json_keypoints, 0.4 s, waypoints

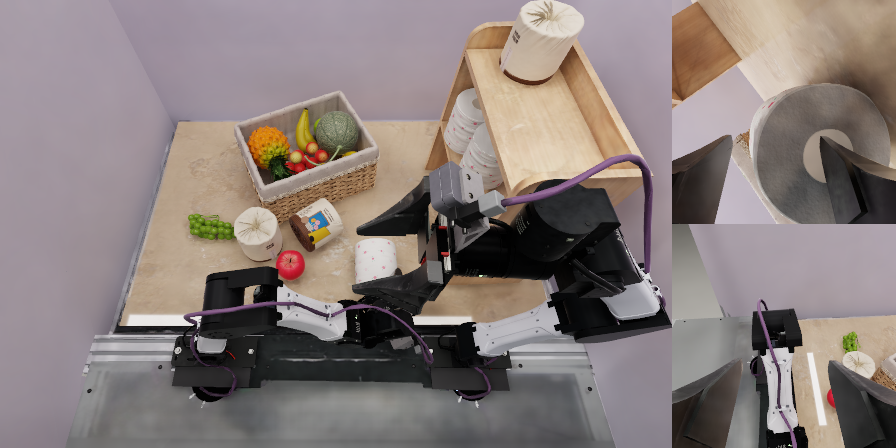R 17 -22 545, 6 100 -2, 100 -6 0, 70. L 158 -119 78, 67 -49 -56, -21 59 -78, 70. Camera -159 8 945, 48 0 -88, 0 -100 0
{"right": {"points": [9.3, -142.2, 546.7, -28.1, -19.6, 544.9, 62.1, -25.3, 544.6]}, "left": {"points": [77.2, -60.4, 145.0, 148.1, -92.8, 43.4, 167.2, -145.7, 113.2]}}

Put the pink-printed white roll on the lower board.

{"right": {"points": [9.3, -142.2, 546.7, -27.9, -19.7, 544.9, 61.4, -25.3, 544.5]}, "left": {"points": [80.6, -63.6, 143.6, 149.3, -98.4, 41.3, 168.2, -151.2, 111.2]}}
